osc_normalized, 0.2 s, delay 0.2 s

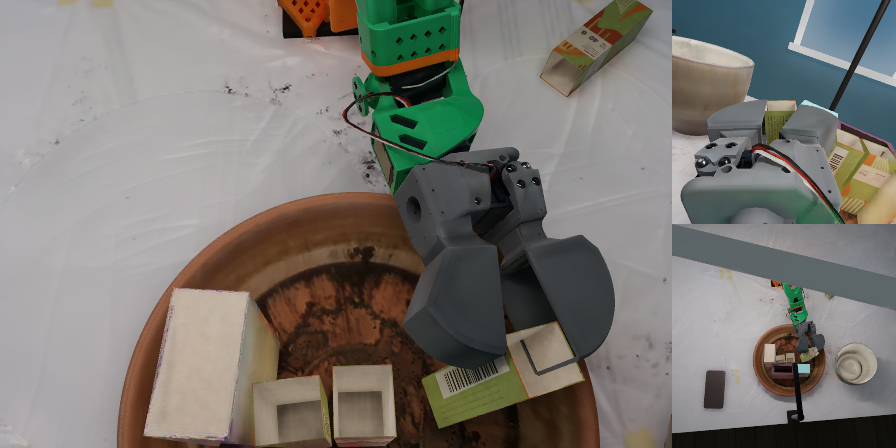R 313 72 100, 97 26 -2, 25 -92 30, 28. Camera 363 -8 359, -42 -1 -91, 4 100 -3

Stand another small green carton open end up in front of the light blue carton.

[0.014, -0.015, -0.014, 0.018, 0.006, -0.018, 0.71]
